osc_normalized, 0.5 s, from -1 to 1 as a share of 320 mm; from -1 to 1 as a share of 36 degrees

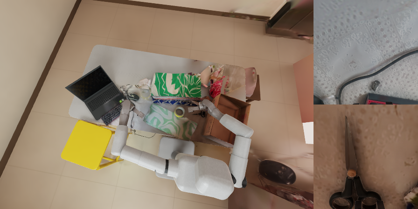R 497 -131 20, 3 -28 -96, 99 16 -2, 18. L 399 576 66, 8 12 -99, -89 45 -2, 33. Camera 149 284 1251, 27 5 -96, 16 -99 0

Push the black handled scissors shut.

[0.000, 0.000, 0.000, 0.000, 0.000, 0.000, 0.48, -0.002, 0.024, -0.002, 0.029, -0.004, -0.018, 0.05]
